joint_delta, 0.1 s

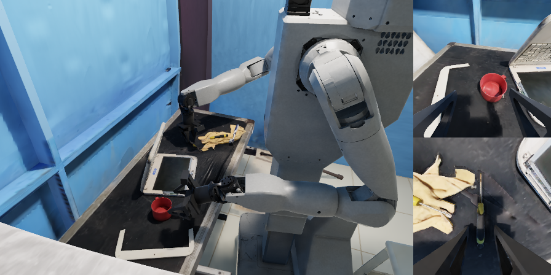R joints -29 -52 52 100 30 9 81, 475 -239 35, -10 10 -99, 69 73 1, 43. L joints -32 3 3 -125 5 27 0, 436 251 110, 92 1 -40, 2 -100 0, 89. Camera 234 882 824, 11 -82 -56, -99 -14 0

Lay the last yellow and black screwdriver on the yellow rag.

R488495527494494497485501
